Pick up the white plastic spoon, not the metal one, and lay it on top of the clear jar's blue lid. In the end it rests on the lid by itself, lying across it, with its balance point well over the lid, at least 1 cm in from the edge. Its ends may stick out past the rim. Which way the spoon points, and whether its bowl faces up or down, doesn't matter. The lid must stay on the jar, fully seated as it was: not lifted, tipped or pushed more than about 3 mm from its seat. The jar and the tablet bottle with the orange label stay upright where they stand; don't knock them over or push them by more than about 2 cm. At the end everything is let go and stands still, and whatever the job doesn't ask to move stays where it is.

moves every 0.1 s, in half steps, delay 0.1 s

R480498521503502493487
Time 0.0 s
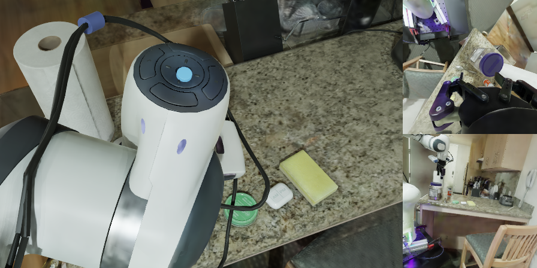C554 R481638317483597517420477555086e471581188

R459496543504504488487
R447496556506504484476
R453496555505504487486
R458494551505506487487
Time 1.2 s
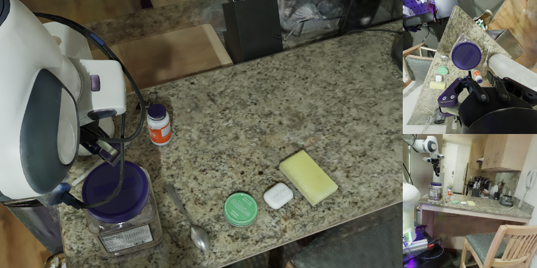C554 R457636342509596527420491559042e467577205

R467506537503504491500
R478512535503504491500
R470524538505504487500
R448536548507506485500
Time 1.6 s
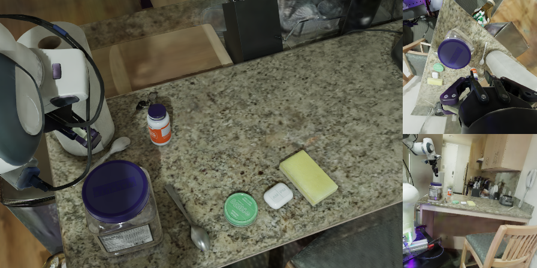C554 R449639350518594529421496561036e467576214

R473522535503504491500
R483526529
R478540525502502496500
R468554527
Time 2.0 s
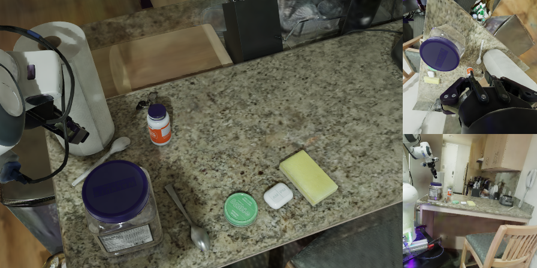C554 R442645356524592531422500562036e469575224

R478540525
R493528517
R494526509
R492530506
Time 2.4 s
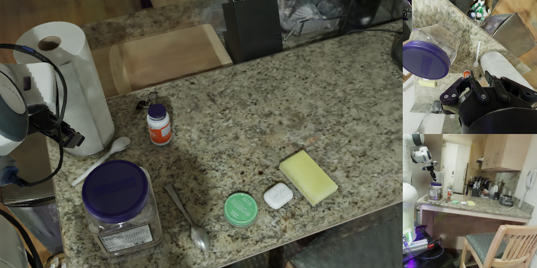C554 R438654360525592531422500563036e472576232

R495524506
R495518506
R496514505
R496514505
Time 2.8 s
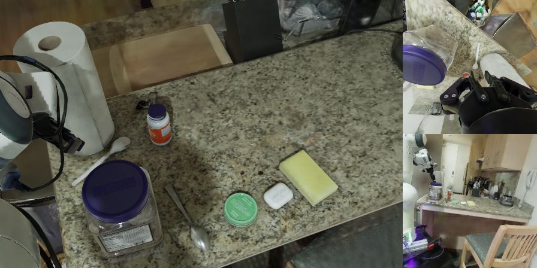C554 R436658361525592531422500563036e474576235

R498514504
R498516504
R498512504
R498506504
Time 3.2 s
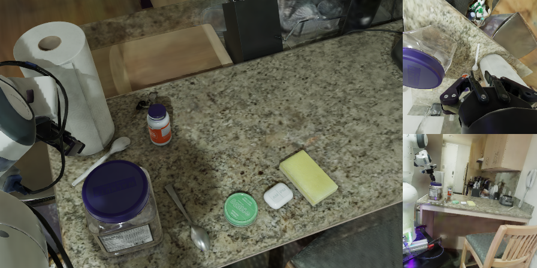C554 R436661361525592531422500563036e474576237

hold
hold
hold
hold
R496522505502500496490
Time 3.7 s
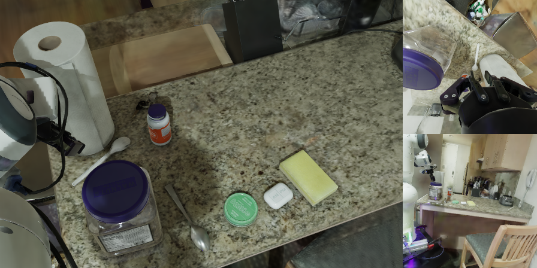C554 R436662362525591532422500563036e475577238

R494542512504502495490
R491562516505504497492
R494564519505502497500
R495564513505502497500
